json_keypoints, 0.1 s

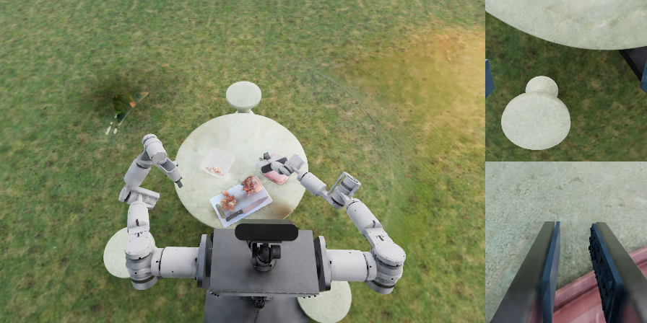R 653 -37 33, 64 30 -70, 43 -90 1, 17. L 415 417 231, -5 -4 -100, -65 -76 6, 94. Camera -121 42 1355, 50 3 -87, 2 -100 -2
{"right": {"points": [576.5, -73.4, 117.5, 645.3, -20.2, 32.8, 661.5, -53.8, 33.1]}, "left": {"points": [421.3, 421.8, 350.5, 378.4, 373.4, 234.4, 452.1, 460.1, 227.1]}}

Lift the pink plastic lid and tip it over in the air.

{"right": {"points": [575.2, -73.4, 110.6, 647.8, -27.9, 26.0, 656.5, -46.0, 26.1]}}
